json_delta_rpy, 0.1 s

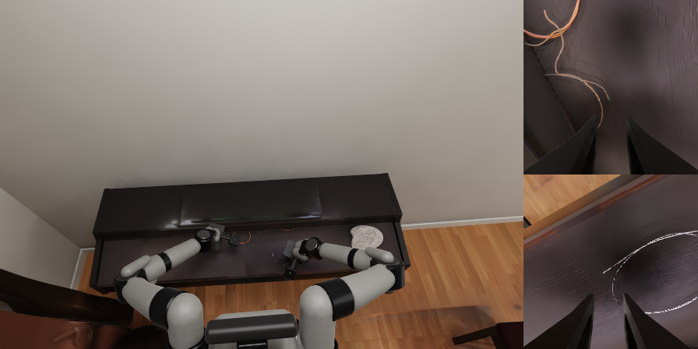R 356 -183 38, 15 0 -99, 44 89 7, 23. L 443 152 54, 15 -1 -99, -95 27 -15, 24. Camera -97 -18 1318, 57 -3 -82, -7 -100 -1

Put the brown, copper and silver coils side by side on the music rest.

{"right": {"position": {"x": 0.6, "y": 0.6, "z": -2.0}, "rotation": {"roll": 0.2, "pitch": 0.0, "yaw": 0.5}, "grip": 0.27}, "left": {"position": {"x": 1.4, "y": 0.1, "z": -1.7}, "rotation": {"roll": 0.3, "pitch": -0.1, "yaw": -0.3}, "grip": 0.27}}
